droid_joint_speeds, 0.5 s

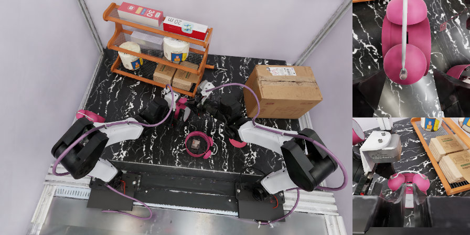R joints 38 90 42 38 -20 -4, 322 17 178, 52 84 -17, 85 -52 1, 9. L joints -36 86 35 15 3 -11, 299 71 74, 62 -52 -58, -52 -83 18, 85. Camera -114 46 882, 45 2 -89, 7 -100 1

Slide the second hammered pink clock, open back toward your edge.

[0.00, 0.00, 0.00, 0.00, 0.00, 0.00, 1.00, 0.01, 0.00, 0.00, 0.01, 0.01, -0.01, 0.04]
